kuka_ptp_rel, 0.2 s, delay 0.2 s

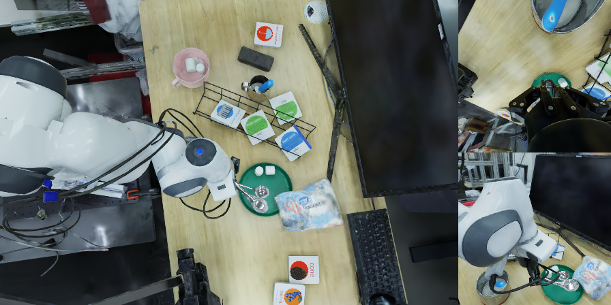R joints -26 10 6 -150 -36 173 51, 460 -144 105, 20 -15 -97, 61 79 0, 17. Camera 431 -224 1226, 3 15 -99, 99 -15 1

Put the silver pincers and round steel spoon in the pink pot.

PTP_REL {A1 -3.82, A2 -5.46, A3 7.66, A4 -1.85, A5 14.07, A6 -5.02, A7 -10.26}
GRIP(0.0)
